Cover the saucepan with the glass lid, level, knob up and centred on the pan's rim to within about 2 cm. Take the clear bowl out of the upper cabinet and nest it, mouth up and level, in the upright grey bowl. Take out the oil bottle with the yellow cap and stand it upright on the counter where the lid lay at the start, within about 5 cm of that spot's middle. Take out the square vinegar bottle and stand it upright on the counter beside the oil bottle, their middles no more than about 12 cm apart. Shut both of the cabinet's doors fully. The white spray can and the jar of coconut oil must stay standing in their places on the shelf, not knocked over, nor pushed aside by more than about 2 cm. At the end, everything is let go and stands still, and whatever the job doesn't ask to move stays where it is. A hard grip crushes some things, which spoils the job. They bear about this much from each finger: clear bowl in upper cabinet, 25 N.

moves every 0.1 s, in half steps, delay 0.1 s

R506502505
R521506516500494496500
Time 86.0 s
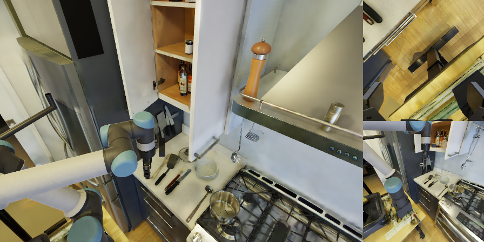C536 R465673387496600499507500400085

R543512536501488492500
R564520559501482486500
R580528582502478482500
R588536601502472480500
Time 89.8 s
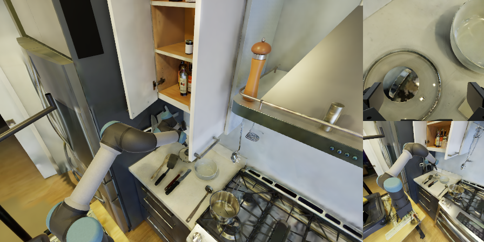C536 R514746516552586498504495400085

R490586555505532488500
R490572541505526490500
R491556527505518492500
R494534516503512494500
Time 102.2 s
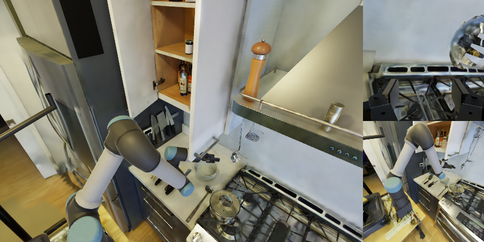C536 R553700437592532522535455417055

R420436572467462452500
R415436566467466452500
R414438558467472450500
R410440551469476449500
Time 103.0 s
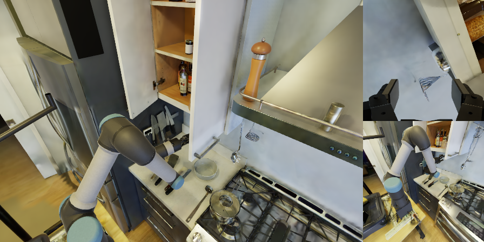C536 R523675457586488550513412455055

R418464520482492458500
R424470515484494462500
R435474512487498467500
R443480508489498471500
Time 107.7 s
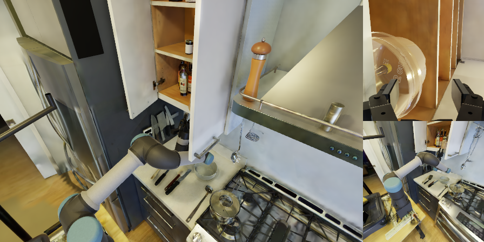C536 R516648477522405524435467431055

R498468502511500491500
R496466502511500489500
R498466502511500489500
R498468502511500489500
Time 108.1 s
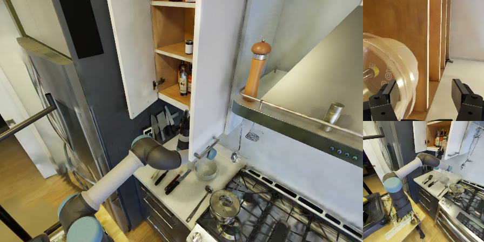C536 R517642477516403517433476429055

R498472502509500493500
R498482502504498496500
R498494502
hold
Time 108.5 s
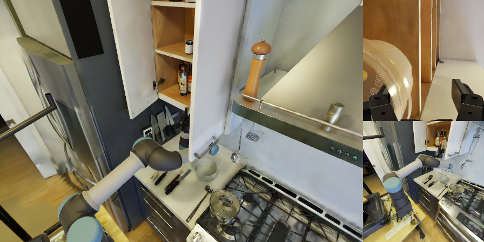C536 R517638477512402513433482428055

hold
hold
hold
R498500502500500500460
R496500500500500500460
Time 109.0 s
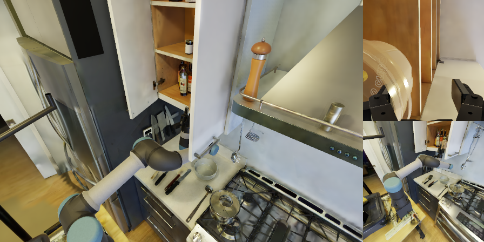C536 R517638477512402513433482428053

R498500500500500500460
R498498500500500500473
R498494500502500498488
hold
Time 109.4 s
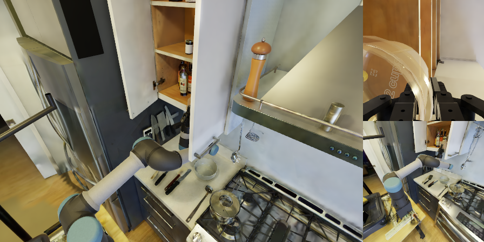C536 R516638477512402513433482428010

hold
hold
hold
hold
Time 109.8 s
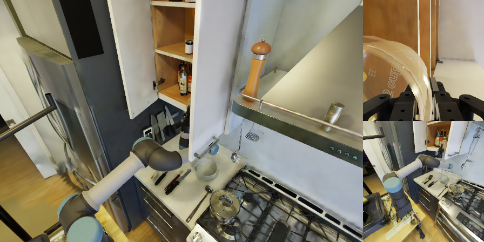C536 R516638477512401512433483428009

R498498498
R495492493498500502500
R485486486496500504500
R476478476493500505500
R467472467493500505500
R458468456493500505500
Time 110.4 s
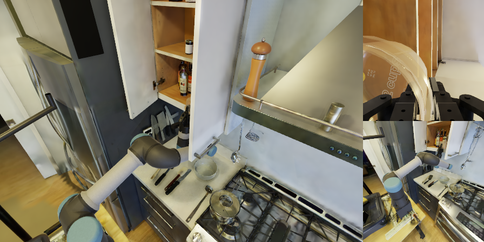C536 R513636475515402516434479428009

R451466449493500505500
R443468442493500505500
R442470440493500505500
R445474442495502506500
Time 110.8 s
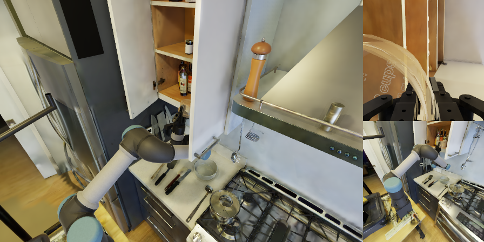C536 R504632466519404520435472430009

R457480451496502504500
R471486467
R485492484
R497494494
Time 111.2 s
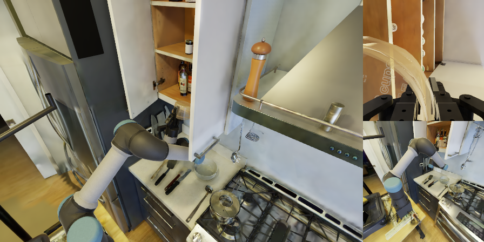C536 R497629459521405523435469431009

R500496496
R500496496
R500496498
R500496498
R500496498
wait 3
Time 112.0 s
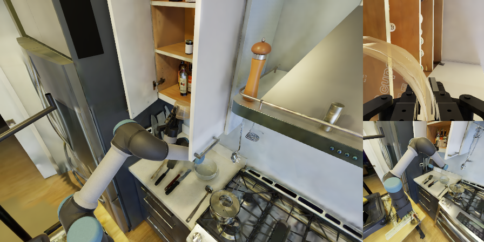C536 R497628458521405523435469431009

R502500502498500504500
R507500511487500511500
R514504523474502521500
R519514536461506532500
R520534544450508541500
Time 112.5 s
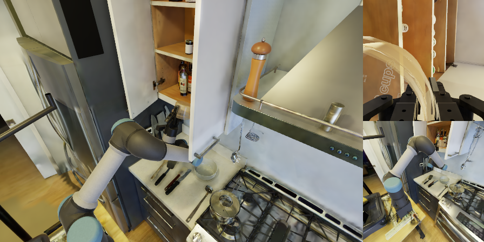C536 R499629461529410532437457435009

R516558546441506546500
R508584539433504550500
R495610528429502551500
R477636512427502551500
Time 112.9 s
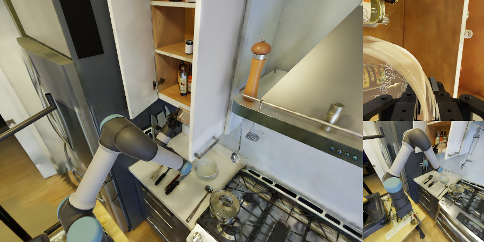C536 R502640468554440560454420461009

R458652496429500549500
R444658478433498546500
R435650465440496540500
R434634459450494535500
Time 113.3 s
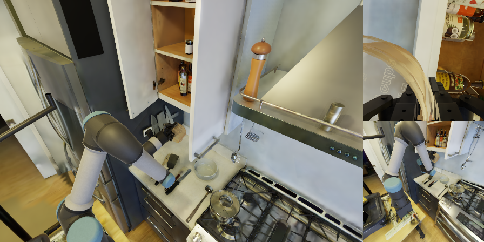C536 R495668467565490575482402502009

R441606462461494526500
R460566474476496516500
R481530488489498507500
R494508497
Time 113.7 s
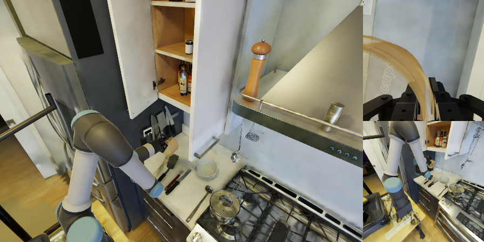C536 R486685460562517576497403524009

R498502500
R498502500
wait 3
R502504502
R509510509494500499500
R520520518490500499500
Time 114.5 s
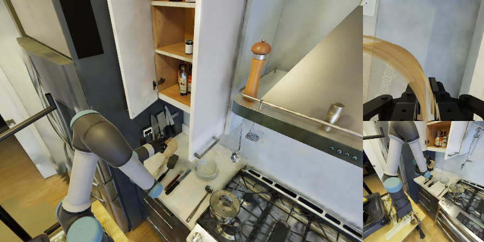C536 R486686460562518576498403525009

R533530527484500498500
R543540534480500498500
R552548541472498497500
R562556546468496497500
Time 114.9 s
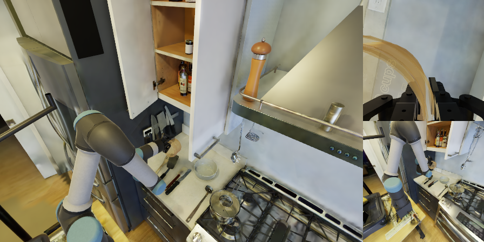C536 R491691465562525574496406534009

R567564551464496498500
R573570554462494498500
R575576554458494498500
R577580554456490498500
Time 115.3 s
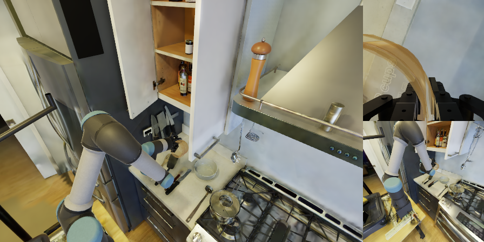C536 R503702474560541569494417555009

R577584550454488499500
R578586548452484501500
R576588544450482501500
R572588541449480503500
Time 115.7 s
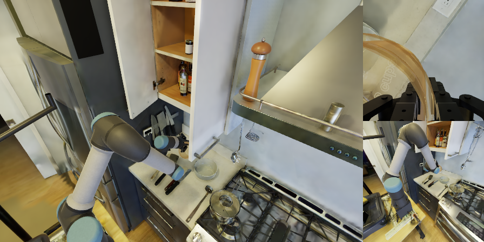C536 R517717483555560559488436576009

R567588535449478503500
R563584528449476505500
R558582522451474505500
R553576517451472509500
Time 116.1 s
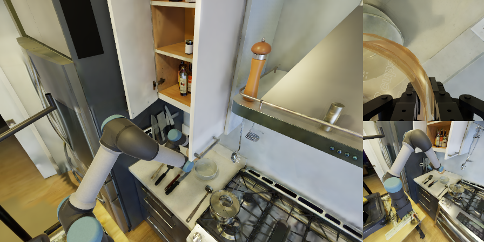C536 R528732490546578544477463590009

R545574511453472509500
R540566504455470512500
R534562499459470512500
R530554497460468514500
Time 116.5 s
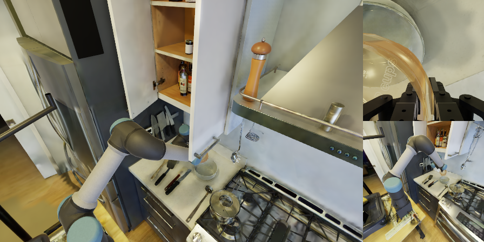C536 R536745491532592524459491591009

R525550492464470515500
R519544488466470515500
R516540485470472515500
R512534485472474515500
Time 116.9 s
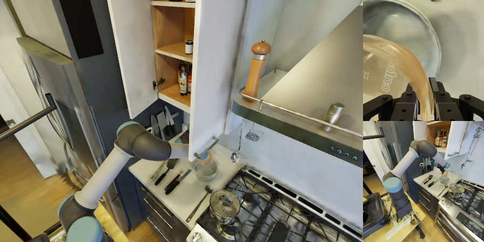C536 R539752490521597510444504583009

R510528485476478516500
R508522485479480514500
R507518487483482512500
R505516488487486509500
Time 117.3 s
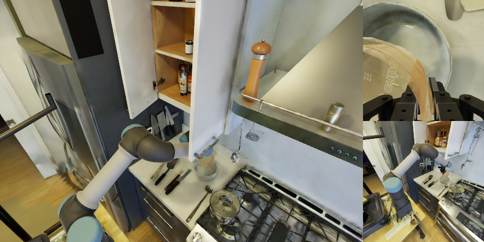C536 R540756488511599498432509573009

R503514490491490507500
R503510494494494503500
R504508496
R504506498
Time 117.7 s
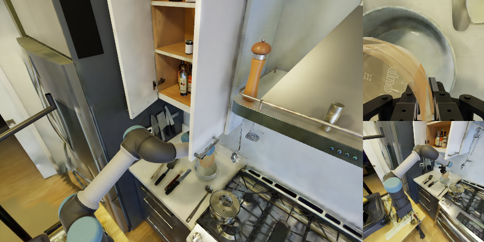C536 R540757486508599493427511568009

R502506498
R502506500
R502506500
R502504498
hold
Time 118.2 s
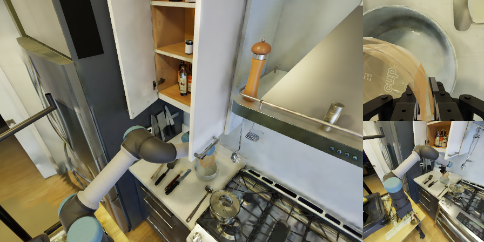C536 R541758486508599493427511568009

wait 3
R502546500
R500632498
R499668494
R497612494
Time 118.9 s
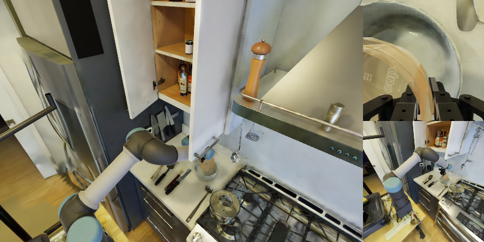C536 R541771486508599493427511568009

R498534496
hold
hold
hold
R498488500500500502507
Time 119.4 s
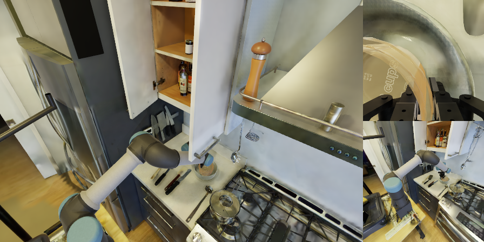C536 R541780486508599493427511568009

R498476502500500502507
R498466502500500500505
R500460504
R497458506
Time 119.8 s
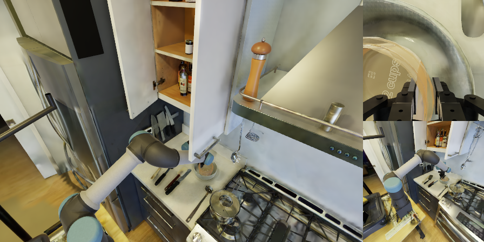C536 R540778485507599492427511568016

R497456508
R495460508
R497472506
R497482506
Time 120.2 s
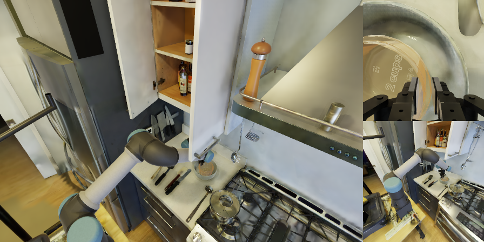C536 R540772486507599492427511568015

R499488506
R499488506
R500492504
R500494502
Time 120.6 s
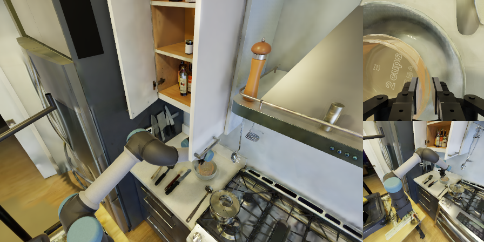C536 R540771486508599492427511568015

hold
hold
hold
hold
R498488502502500500530
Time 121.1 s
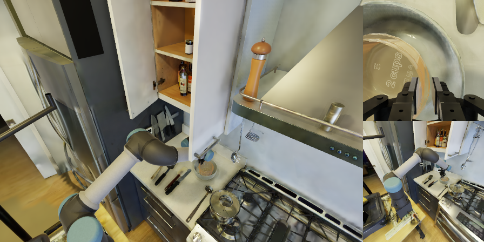C536 R540771486508599492427511568015

R498476502502500500530
R498468504500500500528
R498468502500500500515
R498468502
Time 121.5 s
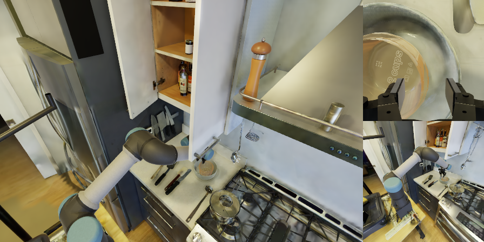C536 R539767487508599493427510568044

R498468502
R500480500
R500492500
hold
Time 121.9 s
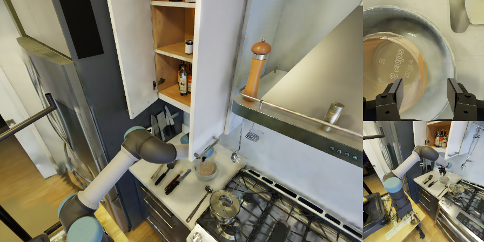C536 R539762487508599493427510568046

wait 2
R500496498
R500484498503504494500
R497468494507508487500
R493450489512512477500
R488434481517516472500
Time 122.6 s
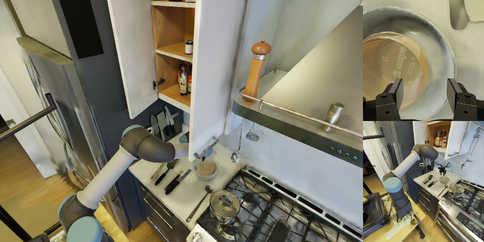C536 R539758486513599496430512570046

R480418474519518468500
R471408465523522466500
R460398454526522464500
R451394443530524463500
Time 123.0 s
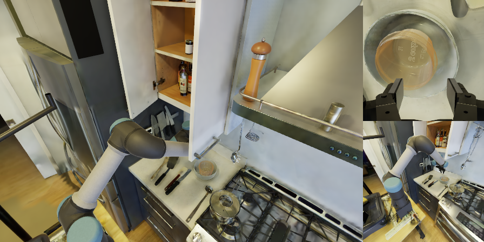C536 R535743481533594506442515580046

R444394434530524463500
R439398430531524467500
R437406425531522471500
R439416428529518475500
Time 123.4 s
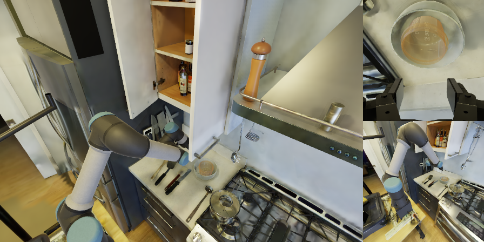C536 R523722468556581518459508591046

R446430434524516478500
R457448447518512484500
R471468465511508491500
R487488485504502496500
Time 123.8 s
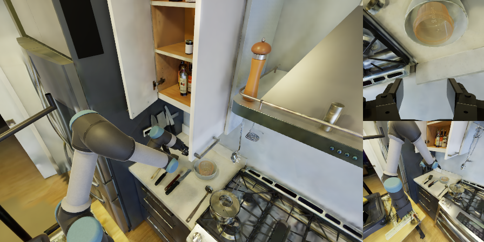C536 R516712458566572522467501594046

R496498496
hold
R500504498
R500504500
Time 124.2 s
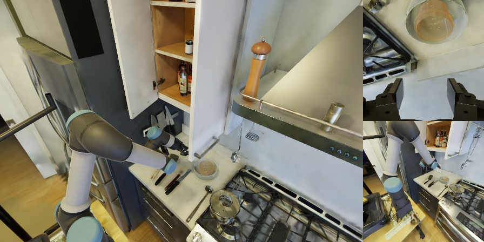C536 R514711457567571523467500595046

R500504500
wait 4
R512460517503498490500
R532348558510494463500
R541196595517492429500
R525252571514494443500
R496196556520500438500
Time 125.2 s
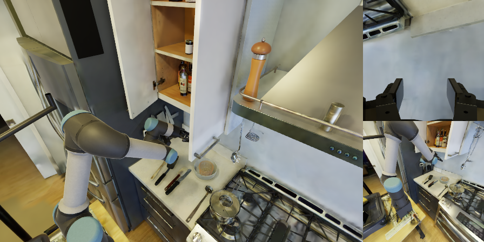C536 R520672470584545530465504593046

R467158529527506434500
R468196523524506442500
R455262491520508456500
R461336484515506471500
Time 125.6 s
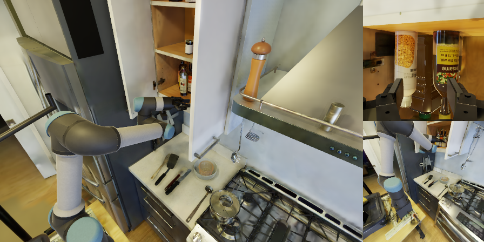C536 R516629473594514531469503595046

R465364486514504477500
R489460493505502494500
R496492500
R496492500
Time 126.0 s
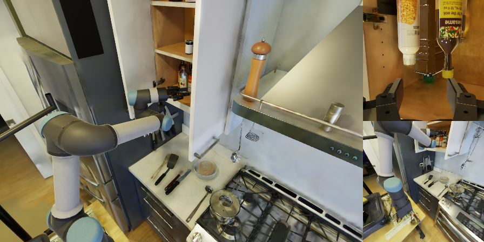C536 R512611471596502529471500596046

R498494500
R498494500
R498496500
R498496500
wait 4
R506496505
R524490522
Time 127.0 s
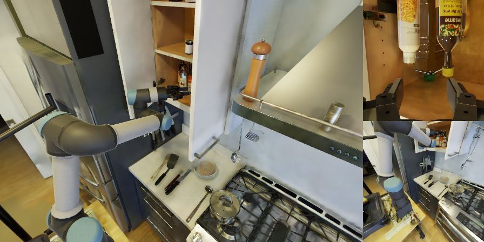C536 R511610472596502529471500596046

R548482545500502502500
R572476565
R587474577498506504500
R598476582498506504500
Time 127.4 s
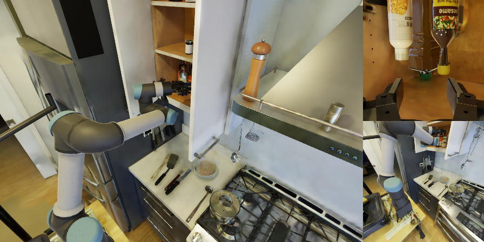C536 R520605480596502528472500596046

R603480579498506504500
R600486570500506504500
R591492559500506502500
R578498548
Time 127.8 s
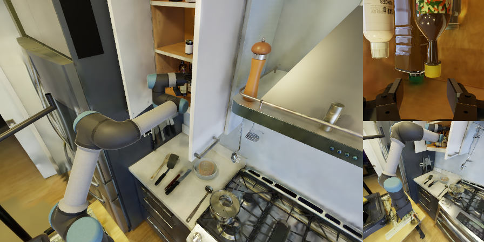C536 R536600493597504524476500597046

R563504534498504502500
R542508522
R523512510
R512512503
